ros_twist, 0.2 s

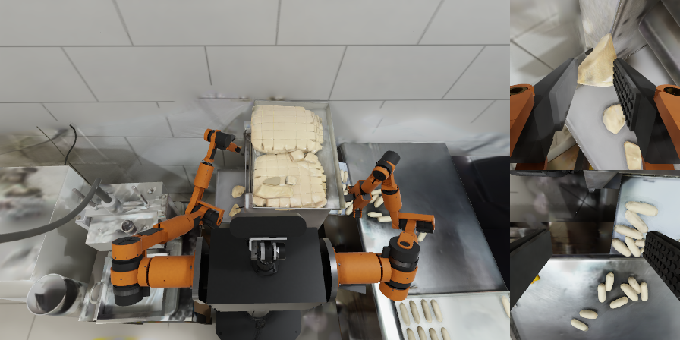R 311 -388 353, 4 2 -100, 100 1 4, 72. L 666 109 292, 39 -28 -88, -57 -82 1, 30. Camera -148 37 1492, 50 -2 -87, -2 -100 1

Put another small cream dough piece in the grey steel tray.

right_twist: {linear: {x: 0.000, y: 0.000, z: 0.000}, angular: {x: 0.00, y: 0.00, z: 0.00}}
right_gripper: {position: 0.072}
left_twist: {linear: {x: 0.054, y: -0.002, z: -0.297}, angular: {x: -0.13, y: -0.17, z: 0.26}}
left_gripper: {position: 0.029}
